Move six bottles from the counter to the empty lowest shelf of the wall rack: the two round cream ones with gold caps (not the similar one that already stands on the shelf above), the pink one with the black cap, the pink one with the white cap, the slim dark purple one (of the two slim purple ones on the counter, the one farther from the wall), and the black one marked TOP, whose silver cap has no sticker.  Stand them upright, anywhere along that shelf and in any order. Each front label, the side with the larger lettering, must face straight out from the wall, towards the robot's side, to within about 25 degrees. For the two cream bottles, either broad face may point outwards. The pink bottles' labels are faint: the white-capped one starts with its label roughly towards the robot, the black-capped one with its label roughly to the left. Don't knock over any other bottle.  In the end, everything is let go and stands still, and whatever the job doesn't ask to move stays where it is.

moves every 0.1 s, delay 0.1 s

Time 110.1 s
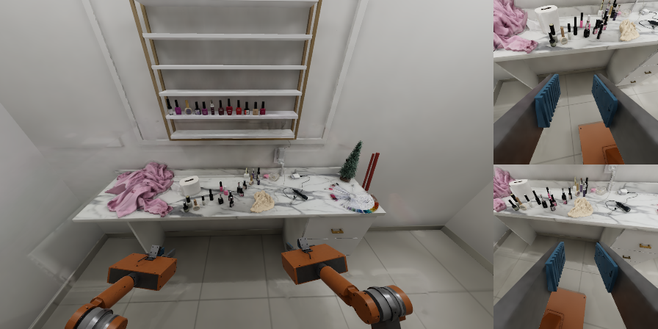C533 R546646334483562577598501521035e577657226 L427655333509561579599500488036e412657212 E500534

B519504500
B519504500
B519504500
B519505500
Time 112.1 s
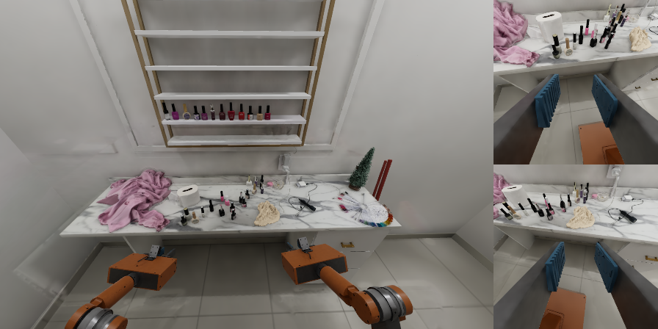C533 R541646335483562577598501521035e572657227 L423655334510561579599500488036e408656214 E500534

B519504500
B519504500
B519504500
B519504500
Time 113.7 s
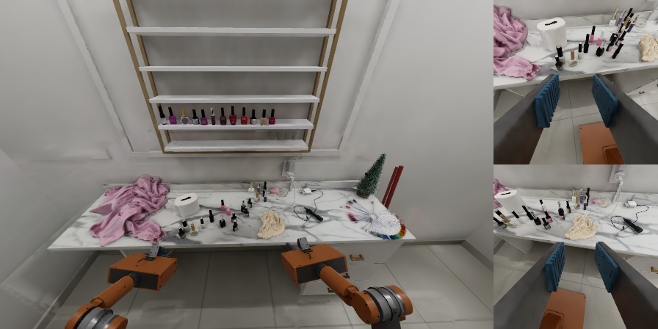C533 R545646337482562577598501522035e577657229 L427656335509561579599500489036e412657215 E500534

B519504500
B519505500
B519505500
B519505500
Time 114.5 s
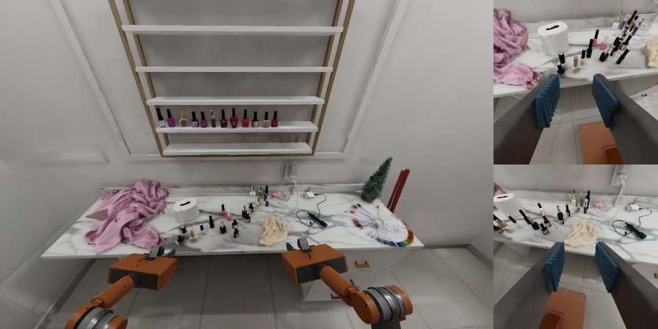C533 R541645337483562577598501521035e573656229 L423655336509561579599500488036e408656215 E500534

B519504500
B519504500
B519504500
B519504500
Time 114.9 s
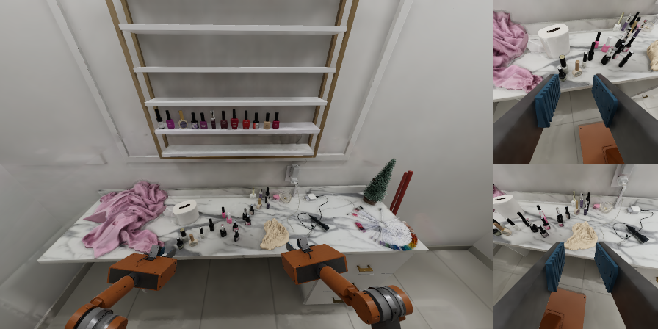C533 R543644335483562577598501520035e574656227 L425654334510561578599500487036e409655214 E500534

B519505500
B519505500
B519505500
B519504500
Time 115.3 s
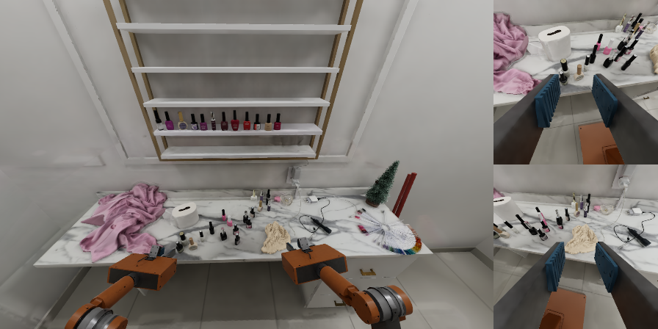C533 R546642339483562577598501521035e576654231 L428652339510561578599500488036e412653218 E500534

B519504500
B518504500
B518504500
B518504500
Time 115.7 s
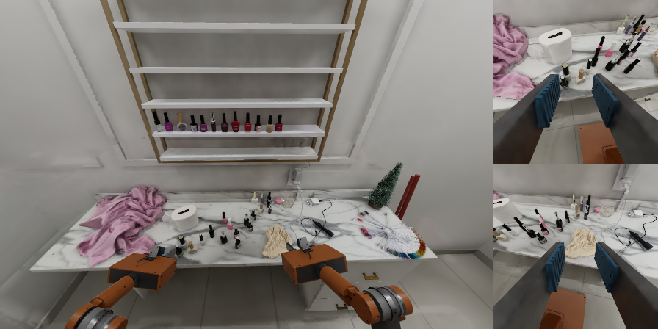C533 R546644338482562577598501522035e577656230 L428654336509561579599500489036e413655215 E500534

B519504500
B519504500
B519504500
B519505500
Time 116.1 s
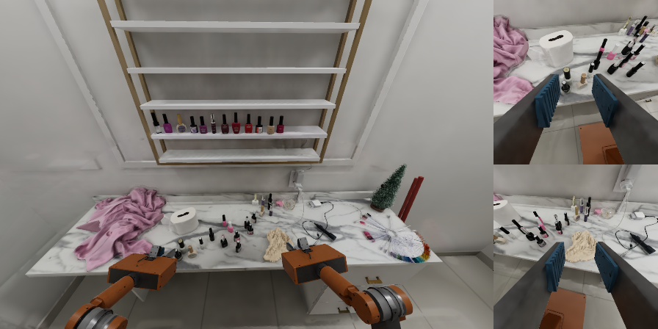C533 R544646332483562577598501521035e574657224 L425656332510561578599500488036e410657211 E500534

B519505500
B519505500
B519504500
B519504500
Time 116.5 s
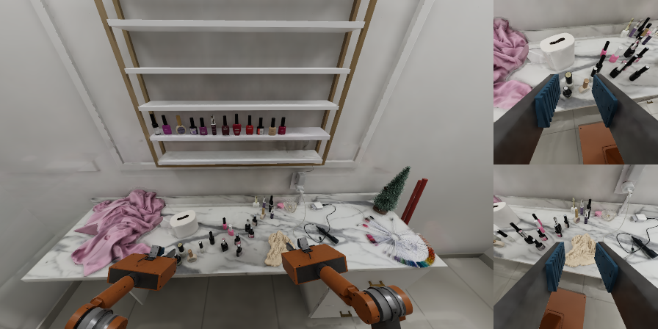C533 R541646334482562577598501521035e573657226 L423655332509561579599500489036e408656212 E500534

B519504500
B519504500
B519504500
B519504500
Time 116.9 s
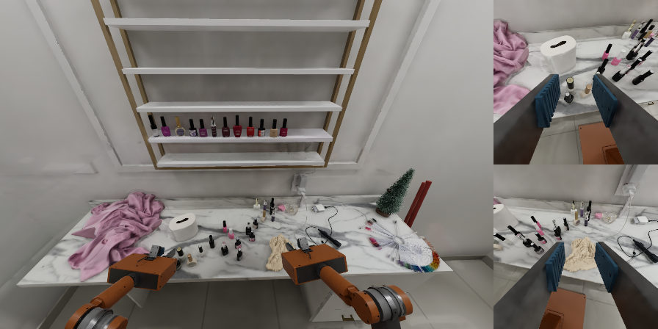C533 R540640334482562577598501522035e572651226 L422649332509561579599500489036e407651212 E500534

B519504500
B514504500
B509503500
hold
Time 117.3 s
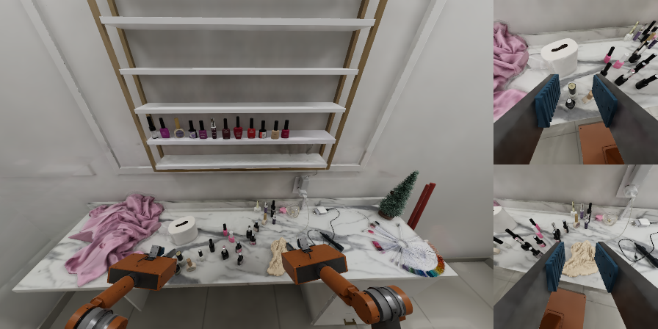C534 R544643335482562577598501521035e575654227 L425652333509561579599500488036e410654212 E500534

hold
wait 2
L500502500e498500500
L500507500498498500500e498500500
L501514499496495500500e499501502
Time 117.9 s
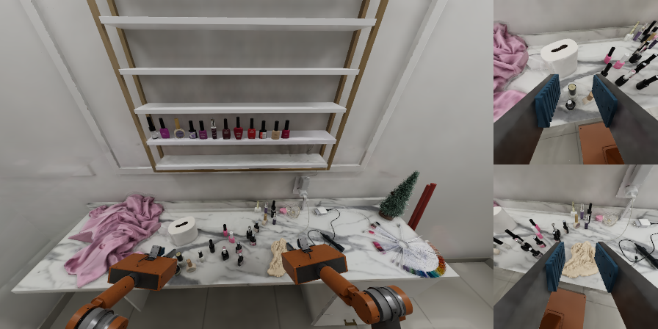C534 R544643334482562577598501521035e575654227 L426653333509562578599500489036e410654212 E500534

L502519499496493501500e498500501
L503523498496491501500e497500500
L504525498496490501500e497501501
L506525497497489502500e497501502
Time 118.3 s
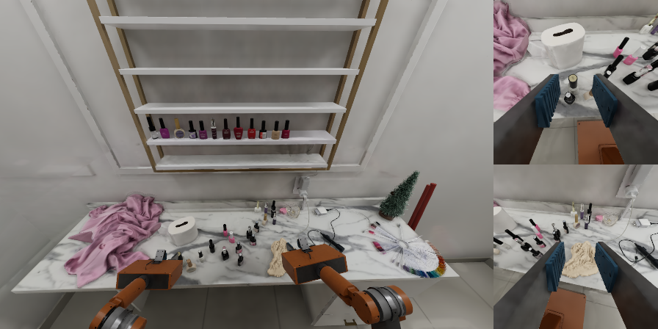C534 R544643334482562577598501521035e575654227 L426661332500566575600500500036e410654212 E500534

L506523496499488503500e497501502
L507520496502488503500e497501501
L509517495504489504500e497501502
L512513494505490504500e497501503
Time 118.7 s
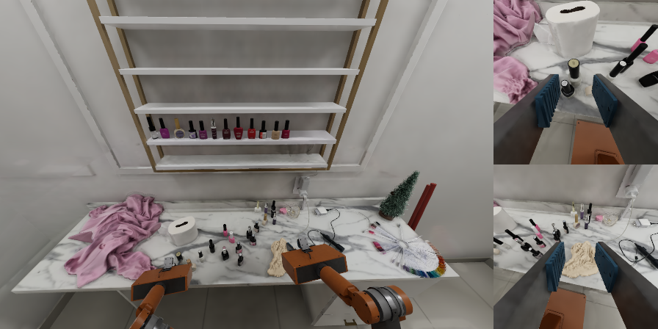C534 R544643334482562577598501521035e575654227 L429672330482566573598504521036e409654213 E500534

L514509495508492503500e497501503
L516505495510494502500e497500501
L516502493510495501500e498500501
L517500494510497501500e498501502
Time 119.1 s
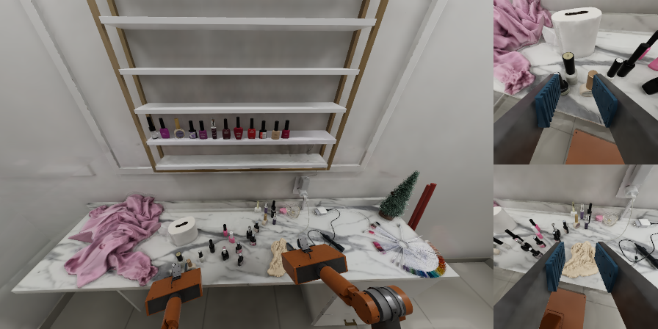C534 R544643334482562577598501521035e575654227 L435675328470555578594505533036e407654214 E500534

L517499494509498501500e498501502
L515498495508499500500e499500502
L512498496506500500500e498500500
L506499497504500500500e499500500
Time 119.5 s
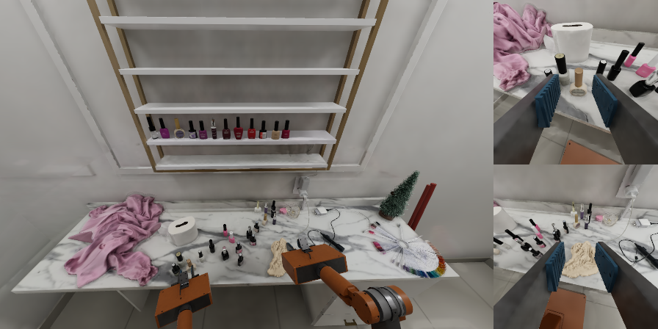C534 R544643334482562577598501521035e575654227 L441674326467545583593501536036e407654214 E500534

L502500499e498500500
hold
hold
hold
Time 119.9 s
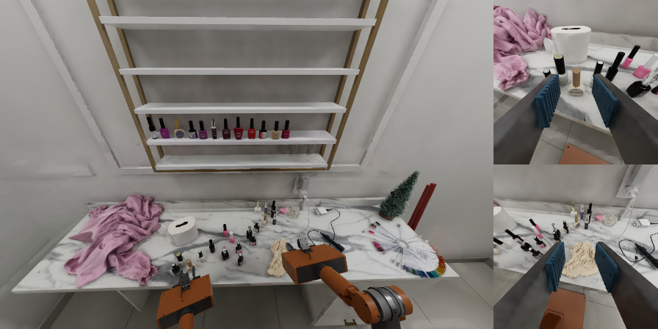C534 R544643334482562577598501521035e575654227 L442674325467542584593500537036e406655214 E500534

hold
R498501503501499500500e503501500
R494504511502500501500e505501502
R489508520503501501500e505502506
R483512528505500501500e506502509
R478516533506499502500e508502511
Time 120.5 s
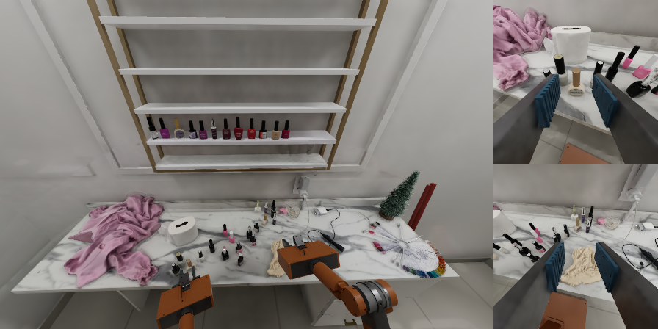C534 R540645341482558579598502522035e577655229 L442674325467542584593500537036e406655214 E500534

R474520535506499502500e508502514
R470523536507499502500e509502516
R467527533508497501500e510502516
R467529528508496501500e510502516
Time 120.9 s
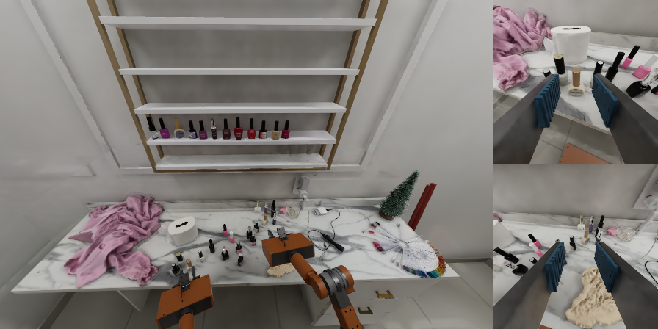C534 R527654356478548585597503523035e580655235 L442674325467542584593500537036e406655214 E500534

R468531524507495501500e510501516
R470530518506494501500e509501515
R474529513506494501500e508500513
R480526508504495501500e507500510
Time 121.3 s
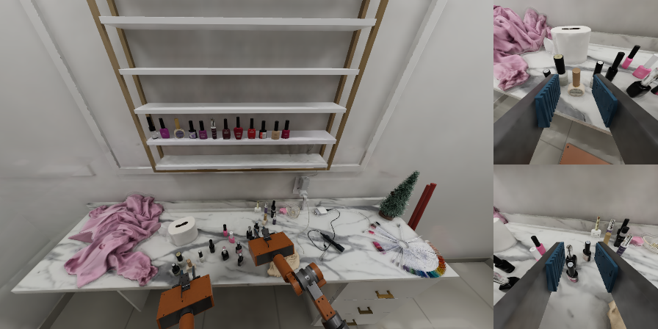C534 R515665365472539588595502530035e584656241 L442674325467542584593500537036e406655214 E500534

R486521504502496500500e505500508
R492512502502497500500e503500505
R498505501e501500502
hold
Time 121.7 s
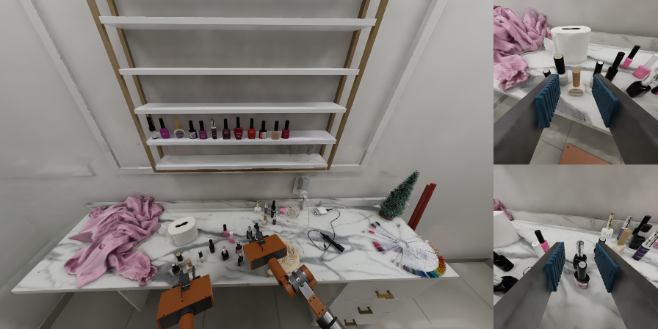C534 R508673367465534588593501536035e586656244 L442674325467542584593500537036e406655215 E500534

hold
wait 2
L499503504
L498506508
R498504505500502500500 L497506509500501500500e505499494
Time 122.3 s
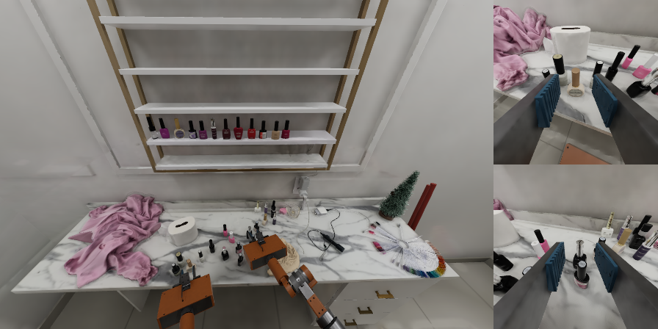C534 R508673367465534588593501536035e586656244 L442674326467542584593500536036e406655215 E500534

R497507509 L496505509e506498491
R496507510499503500500 L495507508
R496506511499504500500 L496507509500501500500
R495506511 L497505510
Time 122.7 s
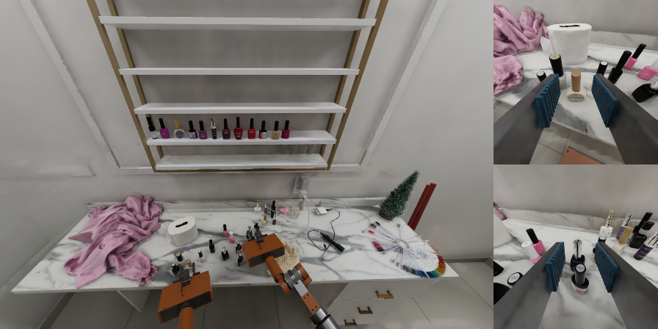C534 R507676371469534589595501533035e581655245 L440677330468542585594500535036e407654214 E500534

R496507511500502500500 L497505509e503500500
R497507511 L497506509e504500499
R496507510500501500500 L496507508
R497506511 L496506509
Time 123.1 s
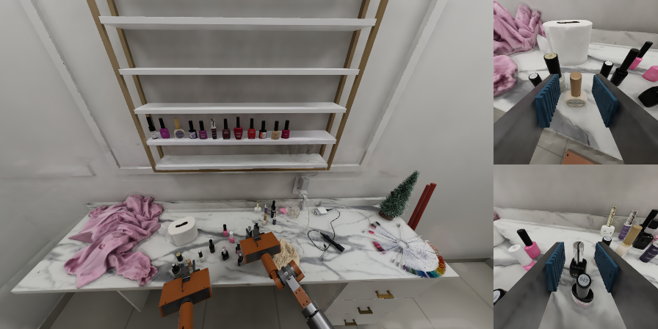C534 R505679376471534589595500530035e575654247 L439680334469542585594500534036e407655216 E500534

R497506511 L496506510
R497506510 L497506508
R497505508 L498504507
R499503504500501500473 L499502504500500500473
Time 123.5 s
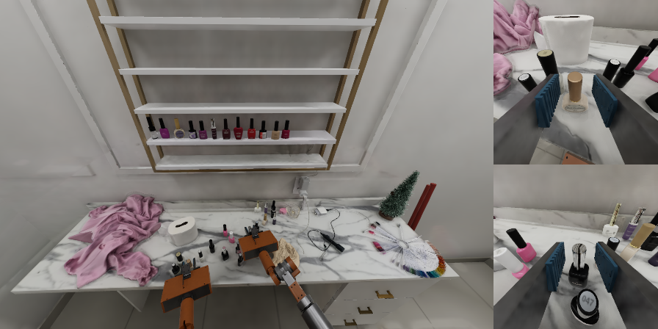C534 R504682380472534590595500530035e573654250 L438682337469542585594500535036e407655218 E500534

R500500501500501500473 L499500501500500500473
R499500499500500501483 L500500500500500500482
R500500499500500501493 L500500500500500500493
R500500500500500500494 L500500500500500500494
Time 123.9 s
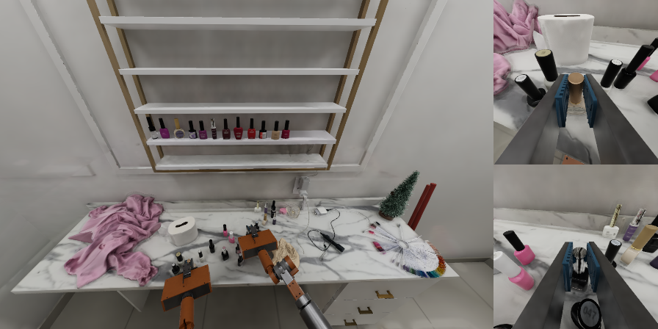C534 R503682381472534590596500529015e571653251 L438683338469542585594500535015e406655219 E500534

R500500500500500500494 L500500500500500500494
R501488500 L500488502
R501475501 L500475503
R503464503 L499463509500501500490
